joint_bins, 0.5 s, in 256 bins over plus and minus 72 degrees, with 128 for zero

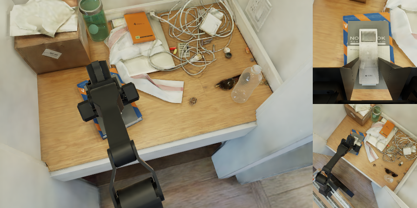R joints 11 125 99 -40 -2 -4, 503 109 68, 39 12 -91, 28 -96 -1, 41. Camera 148 7 775, 42 -7 -91, -17 -99 0

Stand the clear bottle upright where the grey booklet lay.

127 130 126 132 128 127 188
